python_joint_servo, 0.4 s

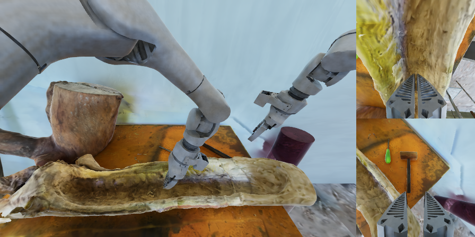R joints 83 -69 -156 -110 69 -53 31, 380 -343 206, 31 17 -94, 74 -66 12, 60. L joints -51 -13 131 -95 -114 67 -9, 214 68 65, -1 37 -93, -100 -7 -2, 5. Base. Camera -117 24 581, 87 -1 -50, -1 -100 1
right.servo_j([1.455, -1.199, -2.727, -1.927, 1.213, -0.926, 0.545])
right.gripper.move(0.060)
left.servo_j([-0.884, -0.225, 2.295, -1.651, -1.997, 1.176, -0.160])
left.gripper.move(0.005)
base.move(0.000, 0.000, 0.000)

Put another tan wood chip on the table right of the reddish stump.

left.servo_j([-1.090, -0.016, 2.267, -1.860, -1.880, 1.127, -0.325])
left.gripper.move(0.002)
